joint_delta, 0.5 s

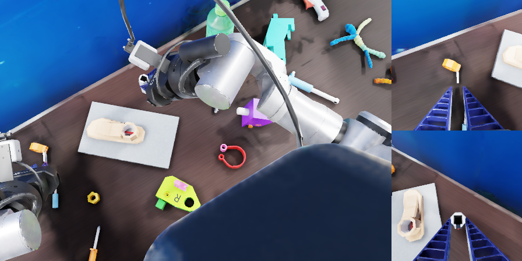R joints -29 -22 19 -95 -32 62 -98, 500 -84 90, 57 41 -71, 59 -81 0, 25. L joints -13 22 -4 -100 27 62 98, 464 215 49, 61 -22 -76, -34 -94 0, 21. Camera 136 6 878, 25 -15 -96, -52 -85 0

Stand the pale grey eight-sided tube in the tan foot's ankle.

R512513545416500548502475 L500500500500500500500499
